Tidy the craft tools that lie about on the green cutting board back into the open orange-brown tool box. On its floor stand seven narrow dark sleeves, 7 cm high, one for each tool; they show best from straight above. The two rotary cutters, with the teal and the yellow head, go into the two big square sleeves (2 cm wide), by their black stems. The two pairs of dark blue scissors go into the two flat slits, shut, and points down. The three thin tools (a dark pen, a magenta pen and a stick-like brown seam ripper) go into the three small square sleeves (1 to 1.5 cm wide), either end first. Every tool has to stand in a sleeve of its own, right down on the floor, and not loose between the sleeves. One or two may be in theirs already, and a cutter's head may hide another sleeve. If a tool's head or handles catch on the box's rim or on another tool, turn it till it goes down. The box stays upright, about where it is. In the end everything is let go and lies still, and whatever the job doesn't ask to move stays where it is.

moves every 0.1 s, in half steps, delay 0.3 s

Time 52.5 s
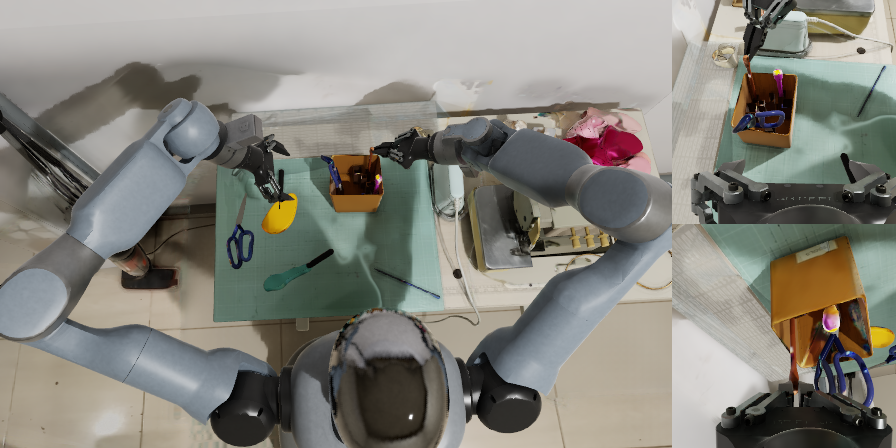C573 R527769374428564527463498407006e611654299 L483747347550586507514500401104e398671266

R500530500
R500522500
R500510500
R500510500
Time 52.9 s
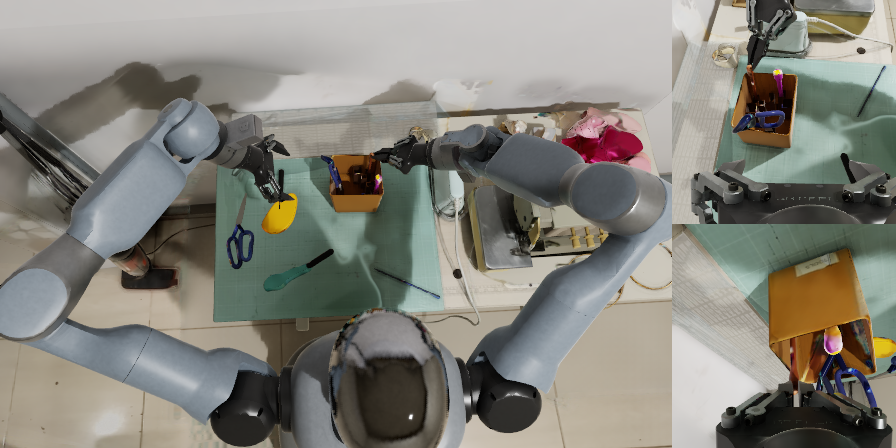C573 R527775374428564527463498407006e611657302 L483747347550586507514500401104e398671266

R501510502
R500512500
R499512503
R500512500
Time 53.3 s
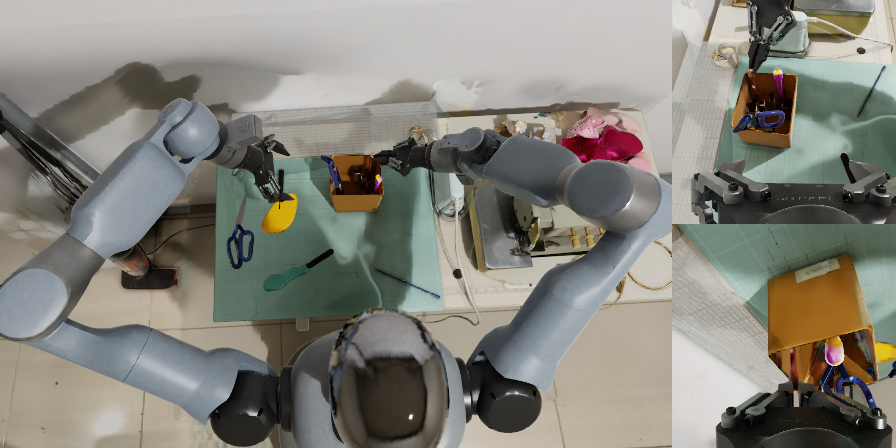C573 R527777374428564527463498407006e610659303 L483747347550586507514500401104e398671266

R500510500
R500506500
hold
hold
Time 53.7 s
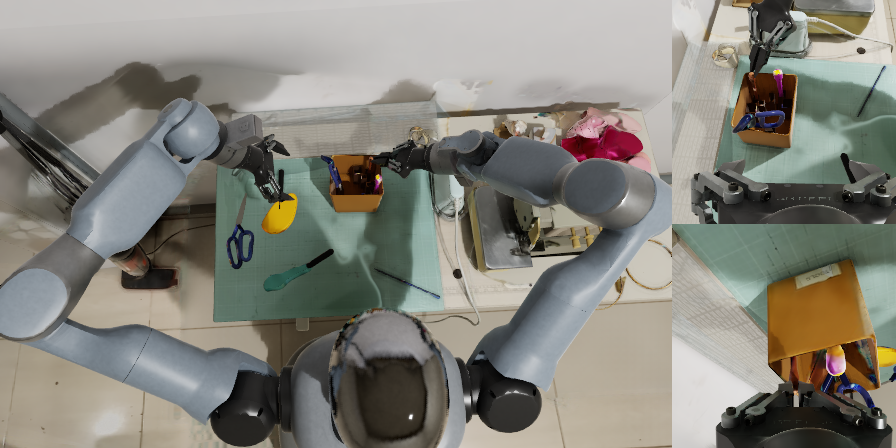C573 R527779374428564527463498407006e610660304 L483747347550586507514500401104e398671266

hold
R499500503500500500516
R499500503500500500516
R500500500500500500512
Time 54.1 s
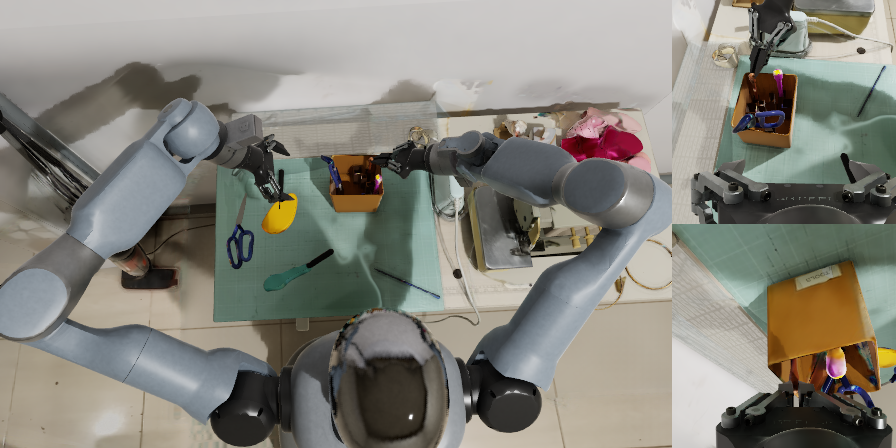C573 R527780374428564527463498407006e610660304 L483747347550586507514500401104e398671266

hold
hold
hold
hold
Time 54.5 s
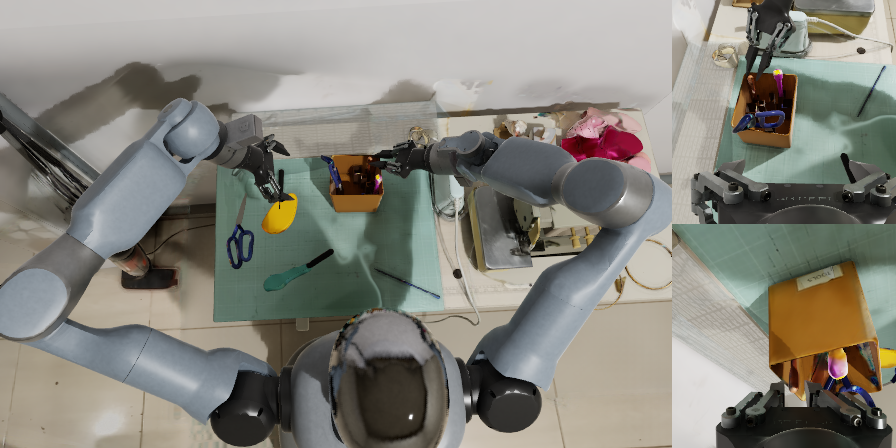C573 R527780374429564527463498407020e610660304 L483747347550586507514500401104e398671266

R509490496
R521480492
R540462486
R554452479
R536468487
R512490497
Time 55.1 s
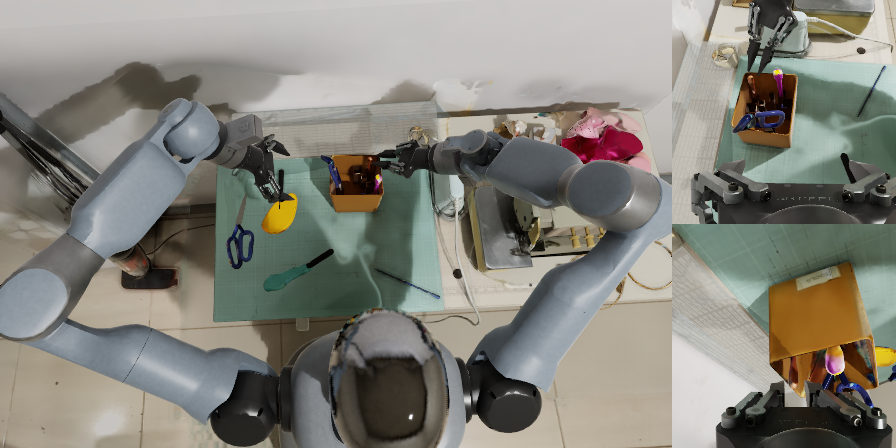C573 R531776372428564527463498407020e612658301 L483747347550586507514500401104e398671266

R500500496
hold
hold
hold
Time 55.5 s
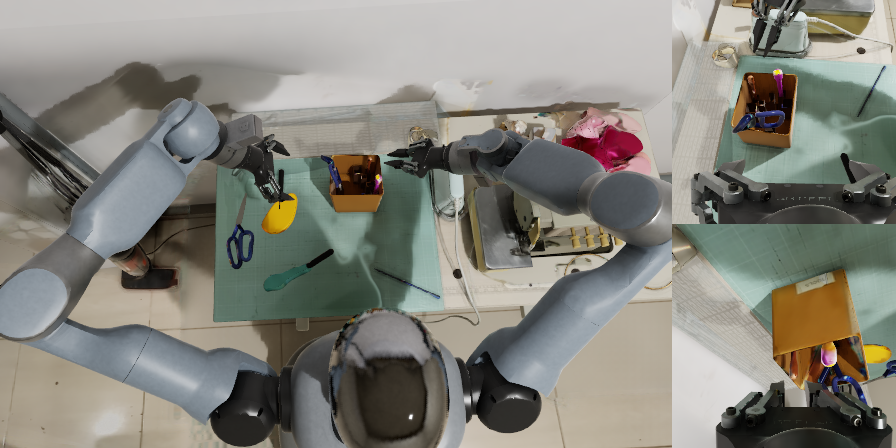C573 R536772371428564527463498407020e617656296 L483747347550586507514500401104e398671266

hold
R496494502500506504500e507502497
R488474512499518516500e531510485
R483448521497536530500e562524468
R485426525493550541500e588538452
R494414516485560549500e603554436
R506412504478562552500e610568424
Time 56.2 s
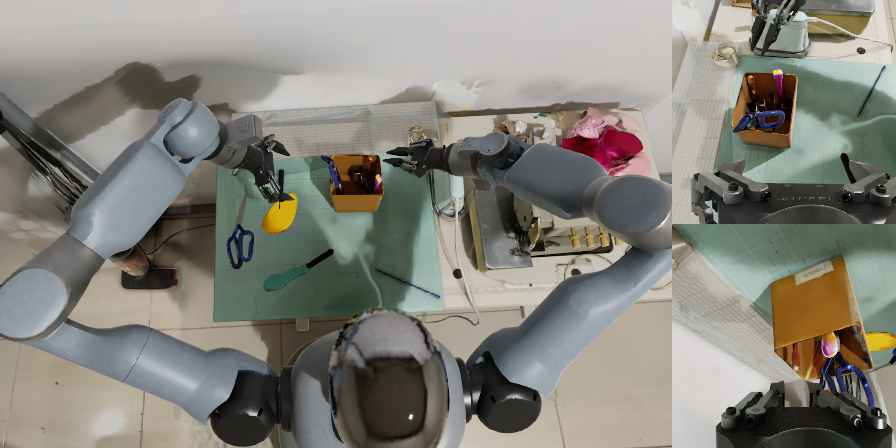C573 R534767374426557537451492413020e623659292 L483747347550586507514500401104e398671266

R519418484472560553500e605582413
R524430462468554548500e595590406
R519446442465544543500e580596407
R511456429467532538500e563594413
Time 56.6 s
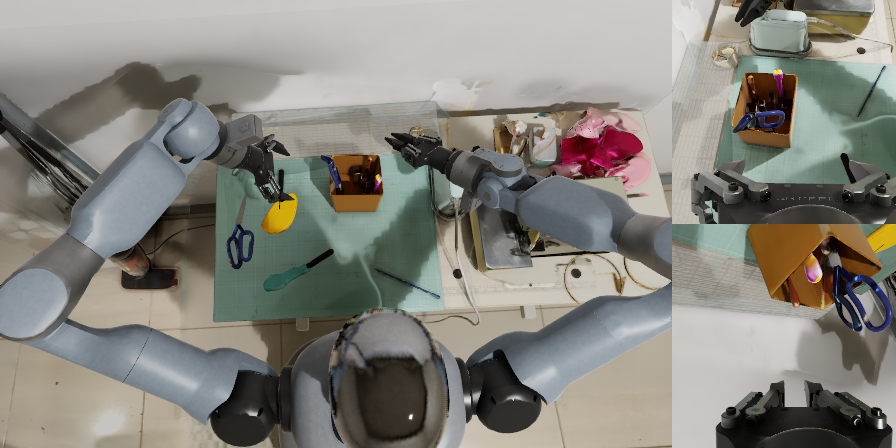C573 R537750377433539563426459447020e643671278 L483747347550586507514500401104e398671266

R506470429471524532500e546582423
R501478437478514524500e529564440
R497488457488506512500e516540464
R499492483495502504500e507516486
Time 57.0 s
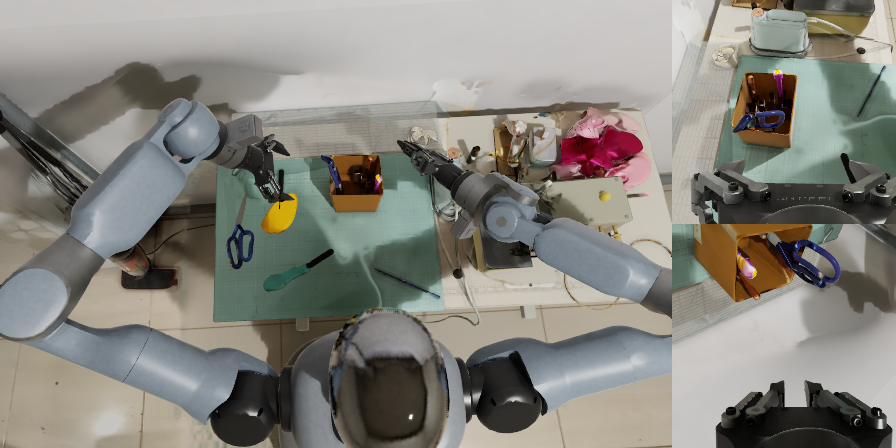C573 R542742365442539571431431481020e656687263 L483747347550586507514500401104e398671266

R497498495
R502500499
hold
hold
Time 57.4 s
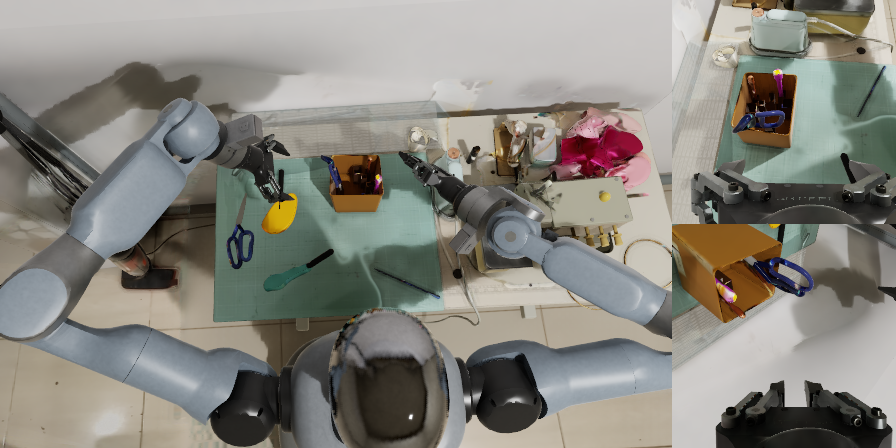C573 R541740360441539571434426486020e659694256 L483747347550586507514500401104e398671266

hold
R502506499496502502500e500502500
R509520496488508508500e502514495
R519542489477516517500e507530486
R530564479465522525500e510546473
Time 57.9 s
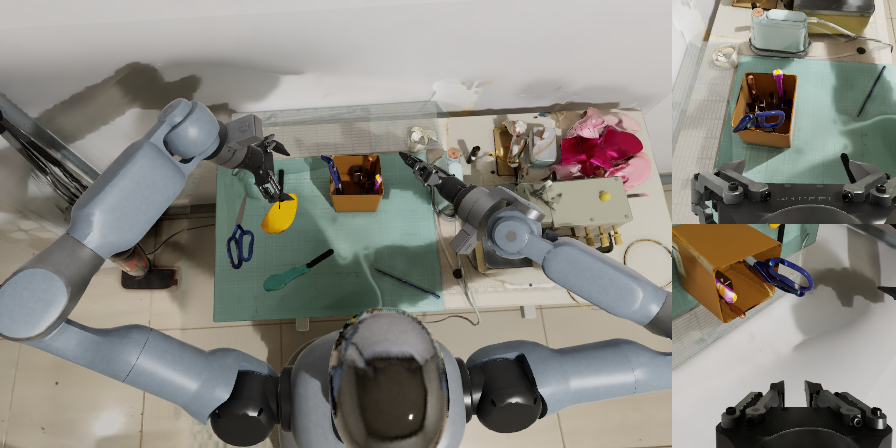C573 R542740360441540570434426487020e660696255 L483747347550586507514500401104e398671266

R540584468453528531500e510554460
R549600455446536535500e510554447
R558612440439542535500e506550433
R563622417432544534500e503540417
